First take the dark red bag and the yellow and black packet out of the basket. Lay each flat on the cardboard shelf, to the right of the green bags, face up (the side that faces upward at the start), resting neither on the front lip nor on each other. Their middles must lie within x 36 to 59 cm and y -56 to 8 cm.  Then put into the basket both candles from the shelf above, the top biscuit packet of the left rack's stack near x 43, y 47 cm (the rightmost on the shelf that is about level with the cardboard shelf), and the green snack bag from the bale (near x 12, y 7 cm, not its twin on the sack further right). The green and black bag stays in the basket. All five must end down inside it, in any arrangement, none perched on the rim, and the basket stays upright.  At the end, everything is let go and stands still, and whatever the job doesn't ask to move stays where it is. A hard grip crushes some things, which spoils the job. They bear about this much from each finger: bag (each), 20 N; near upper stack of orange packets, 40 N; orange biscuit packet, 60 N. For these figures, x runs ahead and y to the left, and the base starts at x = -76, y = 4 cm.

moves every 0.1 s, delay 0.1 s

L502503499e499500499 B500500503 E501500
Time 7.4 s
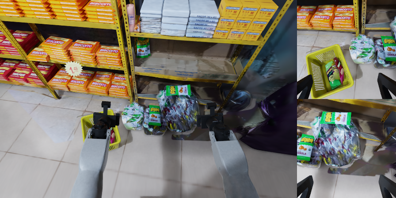C554 R584686356507561579599487501089e576656204 L444687358493562578599512499089e451656207 E500553

R497500501 L506507499500501497500e496500499
R497500501 L511517496499503495500e492499497
L516529491497504493500e487499494
L518538485496505491500e483498491
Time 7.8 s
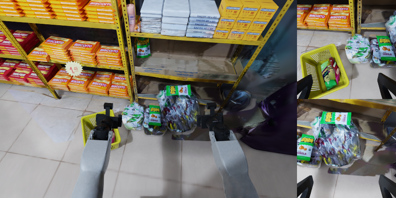C554 R584686356507561579599487501089e576656204 L448691357499562578600508496089e449655206 E500553

L520546479495505490500e480497489
L520553472494505489500e477496487
L518559465492504487500e474495486
L513564457491502486500e472494485
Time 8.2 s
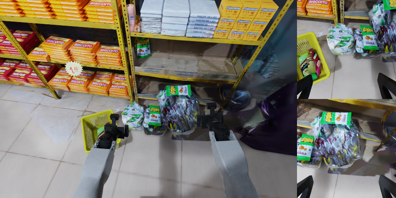C554 R584686356507561579599487501089e576656204 L459710348515566573599490488089e442654201 E500553

L506567449490500487500e470492484
L499569441488498487500e468491483
L490570434487495488500e467489483
L479569428487493490500e466487483
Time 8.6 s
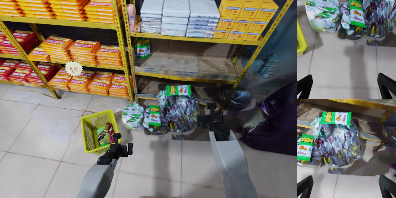C554 R584686356507561579599487501089e576656204 L465736326530572563594468492089e431651195 E500553

L467567423487491492500e466486483
L456564419486488494500e466485483
L445559417486486497500e467483484
L437552416487485500500e468482485
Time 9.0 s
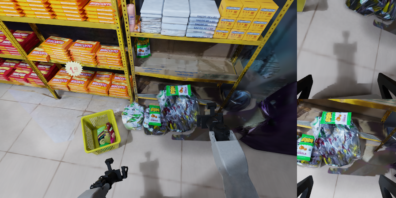C554 R584686356507561579599487501089e576656204 L455763294531579554589456513089e419646188 E500553

L429545417488485502500e469482487
L423538418489485504500e470481488
L419530422490485506500e472481490
L419522428491486508500e474482491
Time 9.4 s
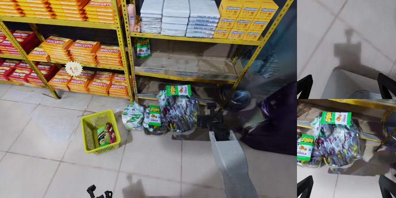C554 R584686356507561579599487501089e576656204 L430781260519587545584462539089e408639183 E500553

L422514435492487509500e477483493
L427508443494488509500e480485494
L435503452495490508500e483487495
L446500462496492507500e486489497
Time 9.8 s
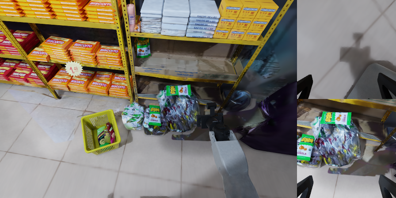C554 R584686356507561579599487501089e576656204 L402787233501593537579476557089e400633179 E500553

L459498475498494505500e489492498
L475498488499497503500e494495500
L489498499e497498501
L496498505
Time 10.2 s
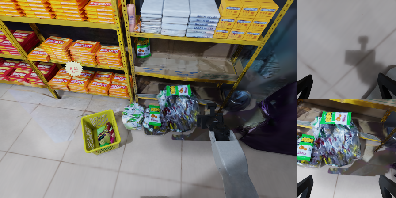C554 R584686356507561579599487501089e576656204 L387787222492594533577484562089e396630178 E500553

L499499506
L500499505
L500499505
L500499505
L500500504
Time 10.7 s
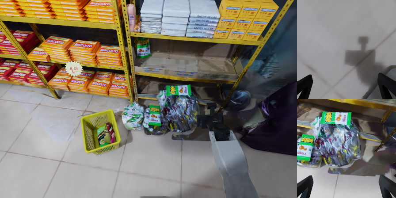C554 R584686356507561579599487501089e576656204 L387787222493594533576484563089e396630178 E500553

L500500503
L500500502
hold
hold
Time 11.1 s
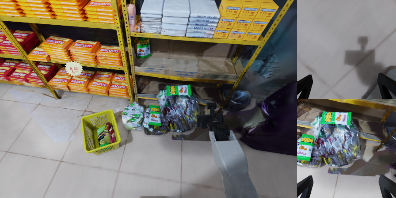C554 R584686356507561579599487501089e576655203 L387787223493594533576484563089e396630178 E500553

R501508488507498502500
R503515476514495505500
R503527462514494506500
R504535458512494505500
R502521475507496503500
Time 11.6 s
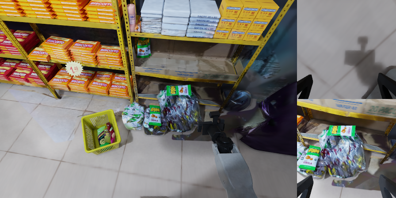C554 R583689349499543590600493505089e578655193 L387787223493594533576484563089e396630178 E500553

R501515480506497503500
R500507486510496503500
R501511482510496503500
R502515484503498502500
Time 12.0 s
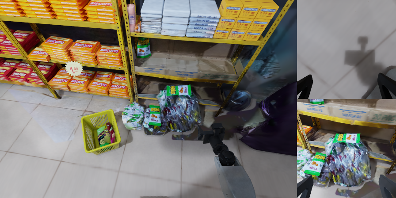C554 R583693342491529595599496510089e579653185 L387787223493594533576484563089e396630178 E500553

R501514486502499502495
R500507490505498502495
R501505492505498502500
R501506492503498501500
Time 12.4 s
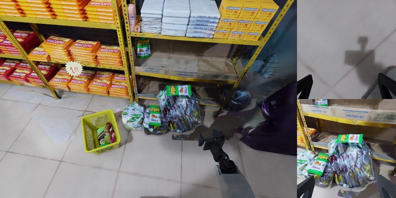C554 R583698337488524596599498513084e580652181 L387787223493594533576484563089e396630178 E500553

R501506492503499501500
R501507491503499501500
R501507491503498502500
R501506493503498502500
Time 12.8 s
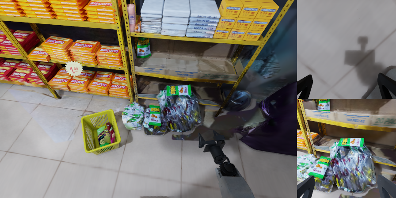C554 R583699335486518597599499515084e580652180 L387787223493594533576484563089e396630178 E500553

R502504495
R502503498
R500501499
hold
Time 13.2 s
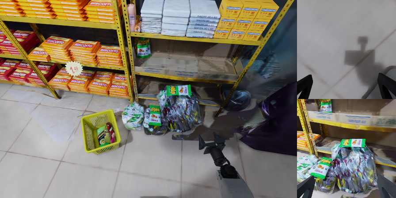C554 R583700333484517597599500516084e580652180 L387787223493594533576484563089e396630179 E500553

hold
B505501498
B510501496
B515502495
B518502495
B519503494
B519503494
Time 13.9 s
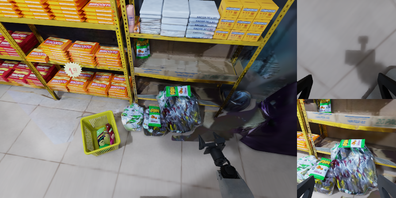C554 R585700335484517597599500516084e584652180 L390787223492594533576484563089e399630178 E500553

B519503494
B519503494
B520503494
B520503494
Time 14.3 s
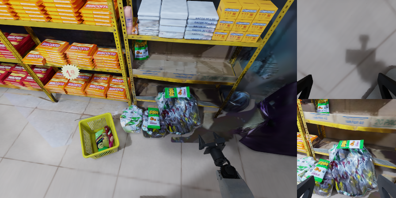C553 R583699333484516597599500516084e581650179 L388785222492594533576484563089e397629178 E500553

B520503494
B520503494
B520503494
B519503494
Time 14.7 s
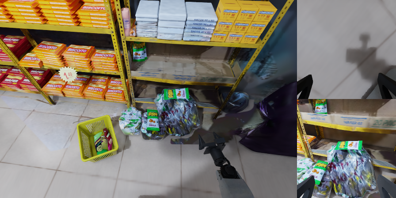C553 R582696337484516597599500516084e579648183 L386782227493594533576484563089e395626182 E500553

B519503494
B519503494
B519503494
B520503494
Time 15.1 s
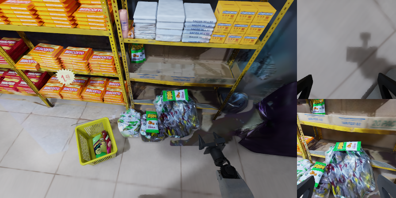C552 R583695338485516597599500516084e580647184 L387782229493594533576484563089e396625184 E500553

B520503494
B520503494
B520503494
B520503494
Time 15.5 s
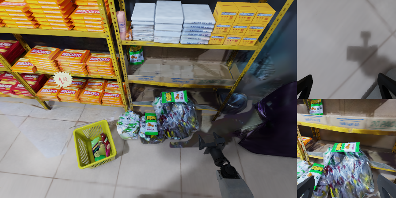C553 R581696338484516597599500517084e579648184 L385783226492594533576484563089e395626182 E500553

B519503494
B519503494
B519503494
B519503494
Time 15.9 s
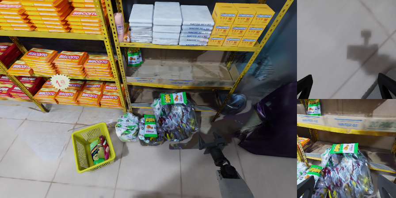C554 R585697337483516597599500517084e584648183 L390783224492594533575484564089e400626180 E500553

B520503494
B520503494
B520503494
B520503494
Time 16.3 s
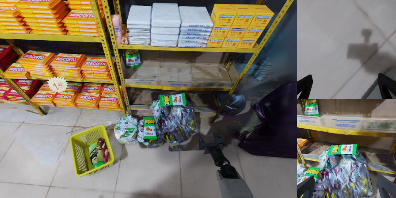C554 R582698336483516597599500517084e581649181 L387784223492594533575484564089e397627179 E500553

B519503494
B519503494
B519503494
B519503494
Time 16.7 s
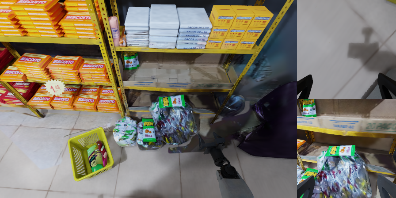C553 R581696337485516597599500515084e578647183 L384782228493594533576484562089e393625183 E500553

B520503494
B520503494
B520503494
B520504494
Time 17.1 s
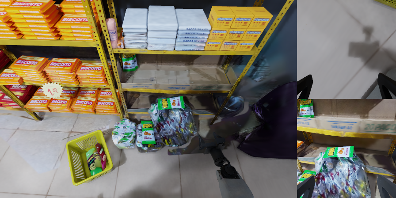C554 R583698336484516597599500516084e581650182 L388785225492594533576484563089e397628181 E500553

B519504494
B519504494
B519503494
B519503494
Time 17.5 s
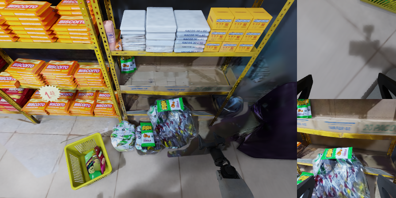C553 R585699334483516597599500517084e584651180 L390785222492594533575484564089e399629177 E500553

B520503494
B520503494
B520503494
B520503494
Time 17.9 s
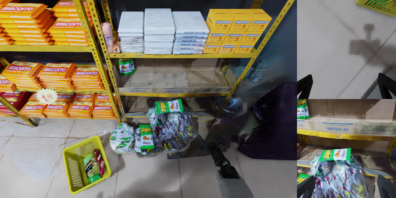C554 R579700339484517597599500516084e577651185 L383786228492594533576484563089e393629183 E500553

B519503494
B519502493
B519502494
B520502494
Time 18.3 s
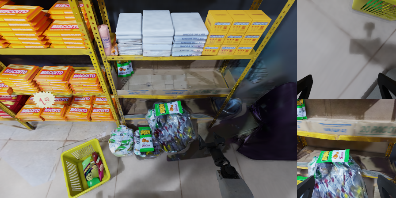C553 R585698337485517597599500516084e582649183 L388784227493594533576484563089e397627182 E500553

B520502494
B520502494
B520502494
B520502494
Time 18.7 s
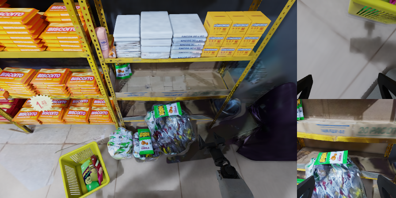C553 R585698339483517597599500517084e584649185 L390784227492594533575484564089e400627182 E500553

B520502494
B520501494
B519501494
B519501494
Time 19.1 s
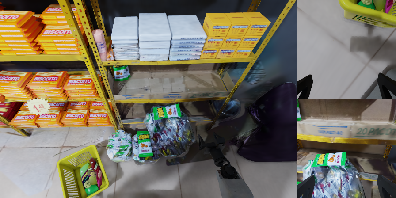C553 R585697338483517597599500517084e584648184 L390783225492594533575484564089e400626181 E500553

B519502494
B520502494
B520502494
B520502494
